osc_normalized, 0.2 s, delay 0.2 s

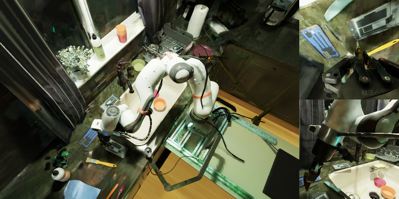R 583 -380 91, 39 -14 -91, 26 96 -4, 19. Camera 652 64 1182, -41 -32 -85, -62 79 0

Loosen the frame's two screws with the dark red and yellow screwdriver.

[0.001, -0.009, 0.000, 0.001, -0.003, 0.203, 1.00]
